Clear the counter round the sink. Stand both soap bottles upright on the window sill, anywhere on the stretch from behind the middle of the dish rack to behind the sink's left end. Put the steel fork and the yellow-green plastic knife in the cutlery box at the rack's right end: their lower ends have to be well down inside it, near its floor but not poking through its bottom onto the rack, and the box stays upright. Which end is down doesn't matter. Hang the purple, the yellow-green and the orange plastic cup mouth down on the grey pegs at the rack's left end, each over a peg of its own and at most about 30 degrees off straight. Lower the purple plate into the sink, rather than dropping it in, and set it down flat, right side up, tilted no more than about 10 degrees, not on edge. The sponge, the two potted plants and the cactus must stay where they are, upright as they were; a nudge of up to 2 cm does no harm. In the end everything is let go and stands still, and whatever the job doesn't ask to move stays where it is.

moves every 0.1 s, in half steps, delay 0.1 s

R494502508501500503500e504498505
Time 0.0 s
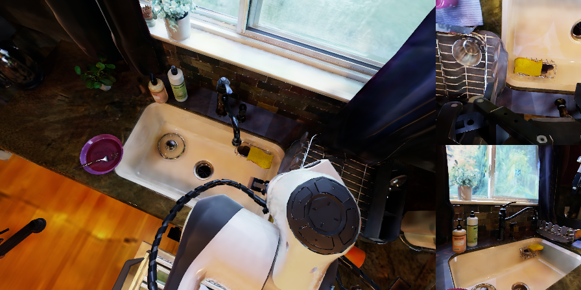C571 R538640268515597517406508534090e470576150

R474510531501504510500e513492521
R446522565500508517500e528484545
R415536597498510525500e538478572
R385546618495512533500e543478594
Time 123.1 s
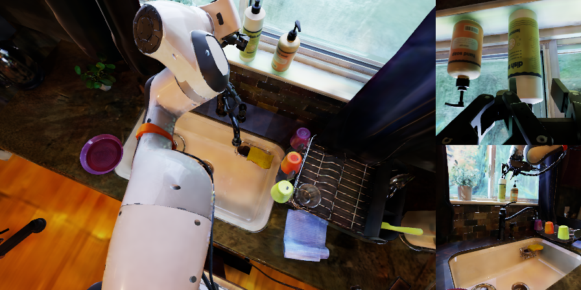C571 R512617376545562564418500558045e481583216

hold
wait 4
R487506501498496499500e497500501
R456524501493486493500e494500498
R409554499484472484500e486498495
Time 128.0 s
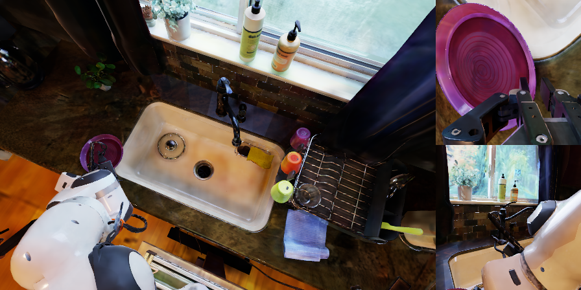C571 R379724296484586548528550418021e451589217

hold
hold
hold
R497500501500500500479
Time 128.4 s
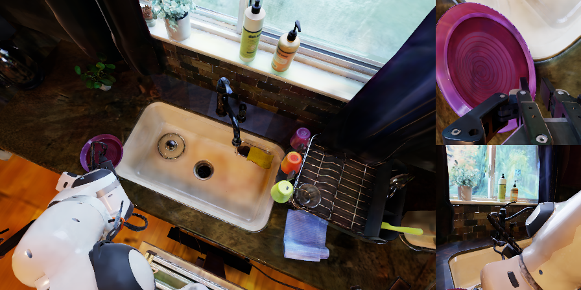C571 R379724296484586548528550418021e451590217

R497498501500500500479
R500500500500500500482
R502500501500500500493
hold
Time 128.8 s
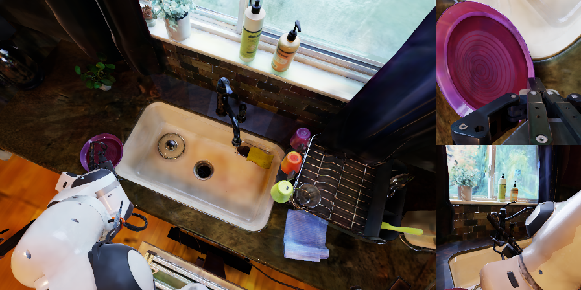C571 R379724296484586548528551418003e450590217

hold
R498486499
R498472499
R503462499
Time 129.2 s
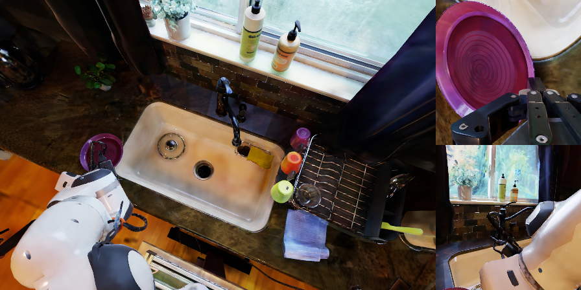C571 R379723296483586548528551418003e451589217

R508464498
R513466499
R514464500
R538450501
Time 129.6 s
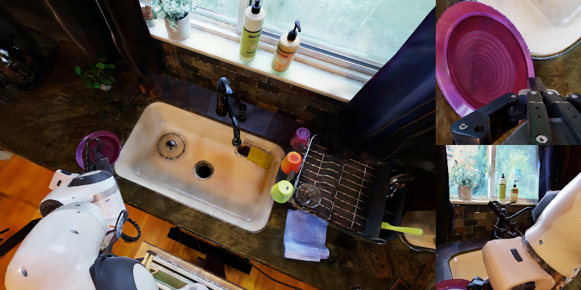C571 R380715296483586548528551418003e455585212

R557438502
R577428501
R578430499
R578432499
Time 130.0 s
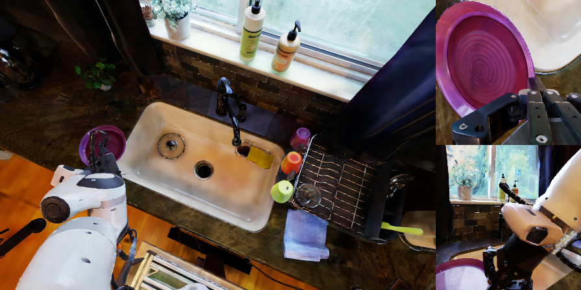C571 R392702297484586548528551419003e464578203

R577430501
R566440499
R557450498
R530476498
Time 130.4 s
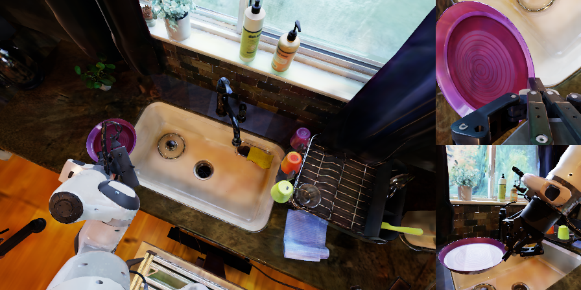C571 R407689298484586548528551419003e472573189

R510492499
R495506497
hold
hold
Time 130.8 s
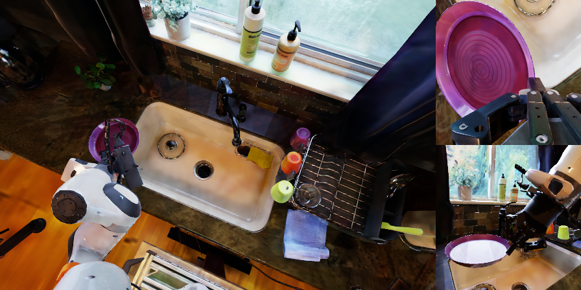C571 R409687298484586548528550418003e473573186

hold
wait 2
R511510502500512500498
R520520506500524500498
R531530511501532498498
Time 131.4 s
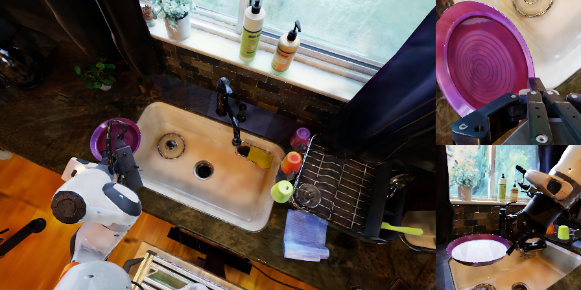C571 R411688298486586548523550417003e473573186

R532530514501536498498
R534532513501538498498
R533530512501538498498
R534532511501538498498
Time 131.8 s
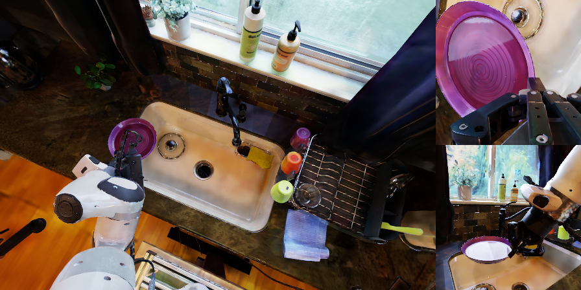C571 R418695300500586550500550414003e472574191

R534532511501538498498
R533532512500538500498
R533532512500538500498
R533530512501538498498
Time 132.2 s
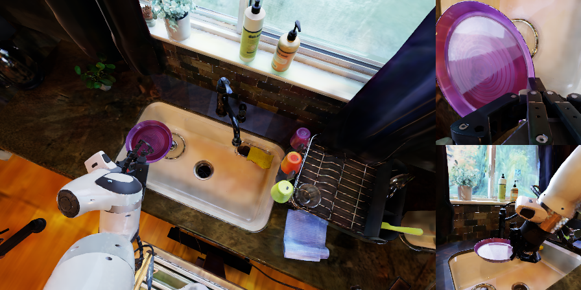C571 R425702302514586548475550417003e470575197

R532530510499538497498
R532532510498538499498
R534532511500538500498
R534532511501538498498
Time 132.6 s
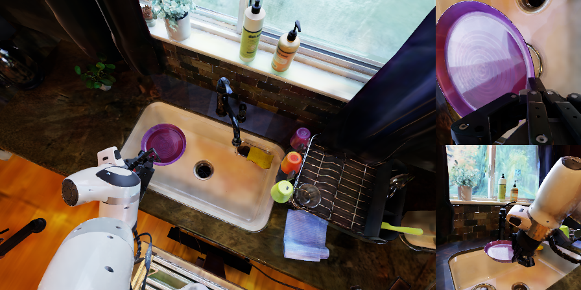C571 R433708304527586542453550427003e469578203

R532532510499538497498
R531532511498540499498
R531532511500538500498
R532532510500538500498
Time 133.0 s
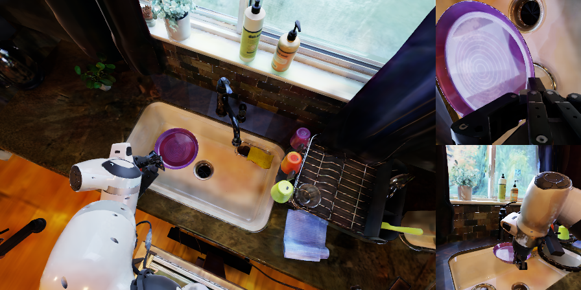C571 R440715306538586533434551444003e467581211

R532532507498538499498
R532532510498538499498
R532532510498538499498
R532534507498538499498
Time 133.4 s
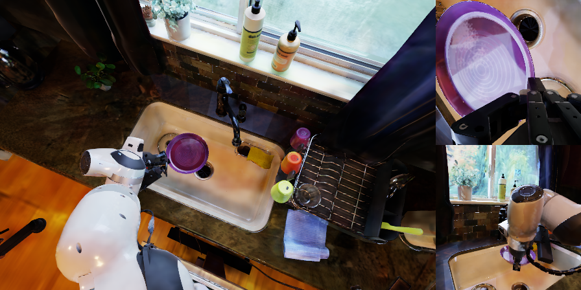C571 R447722308546586521421551465003e465586219

R532532510498538499498
R532530510498538499498
R533532508498538499498
R530532508498538499498
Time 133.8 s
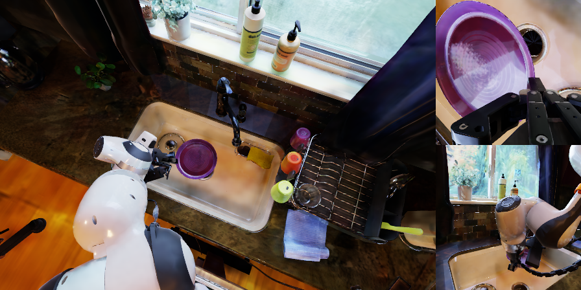C571 R454729310550586507415551488003e464592227

R530532508498538499498
R530532508497538501498
R530532508499538502498
R528542509500536500498
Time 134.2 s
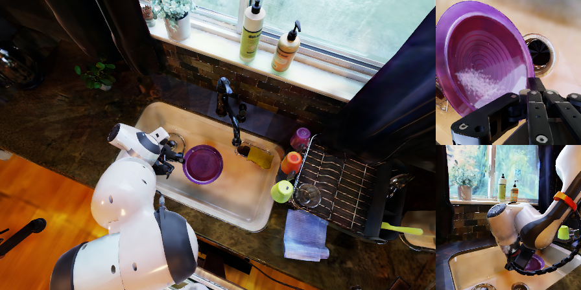C571 R461736312550586493415551513003e464600234

R524552507498532499498
R515562503497522501498
R509564504497514501498
R503566502500506500498
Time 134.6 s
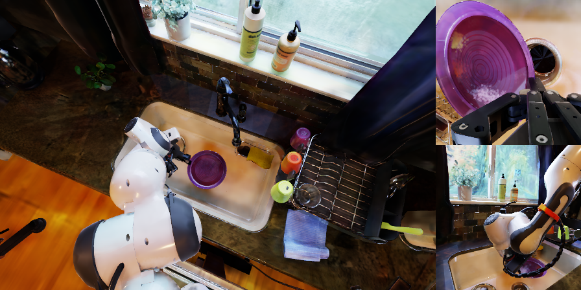C571 R466747313547586482419551530003e464609241

R499568502
R499568502
R502566501
R501562503
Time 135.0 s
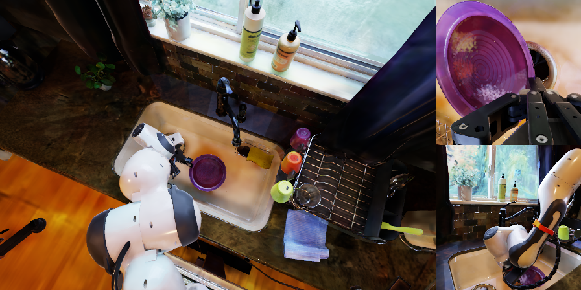C571 R466762313547586482419550531003e463618246

R499554502
R498540503
R499530502
R502526501
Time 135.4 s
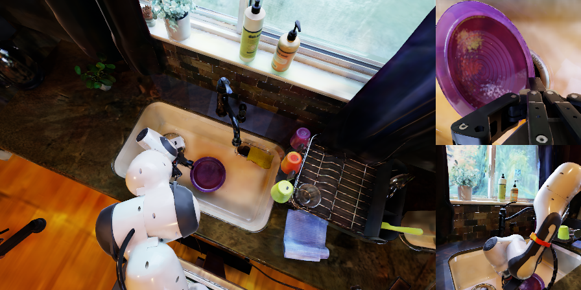C571 R466772313547586482419550531003e462626250

R502522501
R499518502
R499510502
R500510500
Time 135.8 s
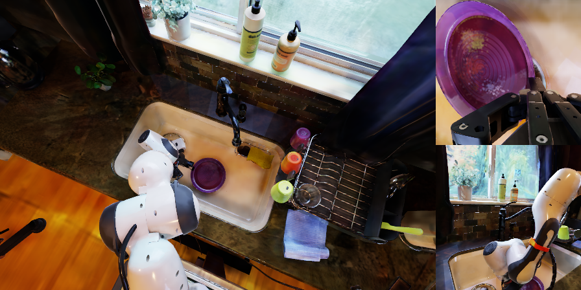C571 R466777313547586482419550531003e462629251

R502512501
R500516500
R499514502
R499506502
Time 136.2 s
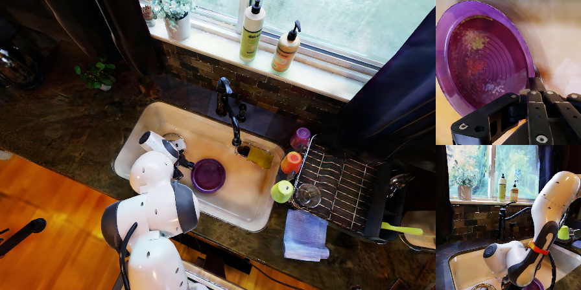C571 R466779313547586482419550531003e461631251

hold
hold
hold
R503498499498500499516
